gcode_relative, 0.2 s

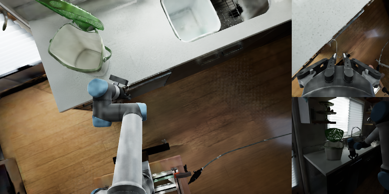R 502 -49 41, -6 -28 -96, -58 -77 26, 22. Camera 360 -129 919, 12 -3 -99, -25 -97 0

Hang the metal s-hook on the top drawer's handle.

G91 G1 X-22.0 Y12.5 Z4.1 A-4.6 B-1.6 C-0.5 S0.4
